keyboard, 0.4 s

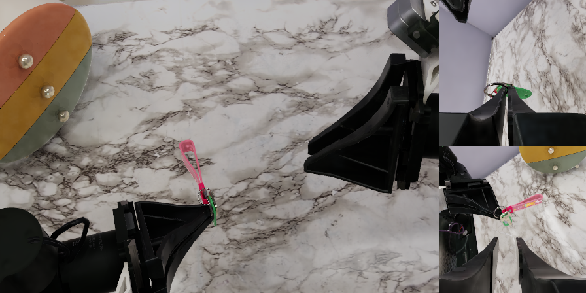R 88 453 186, -97 18 16, 22 44 87, 23. L -29 526 136, 96 12 25, 8 75 -66, 5. Camera 754, -2 92 38, 100 2 0

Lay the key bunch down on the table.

L> x5
